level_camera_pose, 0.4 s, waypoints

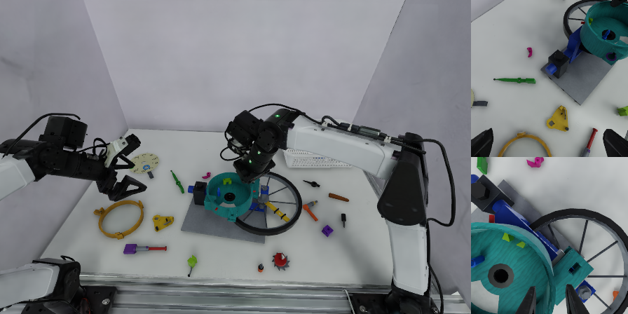R 47 491 468, -17 93 32, 81 -5 58, 28. L -265 453 429, 60 67 43, 58 0 -82, 95. Camera 666, 2 66 75, 100 -2 0
R512623367483593532581495558028 L434613357560567543558500418095

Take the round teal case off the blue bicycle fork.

R512625367483594531580495559029 L434613357560567543558501418095
